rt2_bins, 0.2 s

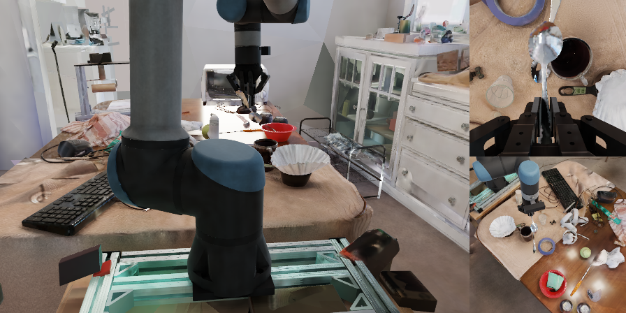R 510 -110 217, -10 -1 -99, -47 -88 5, 9. Camera -559 56 440, 93 -11 -34, -12 -99 0

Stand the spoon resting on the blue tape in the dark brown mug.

0 113 114 131 150 163 142 255
